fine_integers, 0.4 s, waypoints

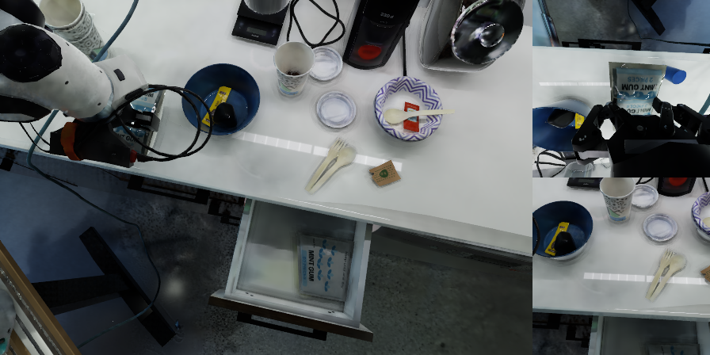R 546 79 65, 8 14 -99, -62 78 6, 69. Camera 575 -324 732, 16 18 -97, 74 -67 0
54635,7877,6493,-9873,28509,1641,6911

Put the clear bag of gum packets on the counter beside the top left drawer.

55722,8003,5889,-9600,28682,1386,8390
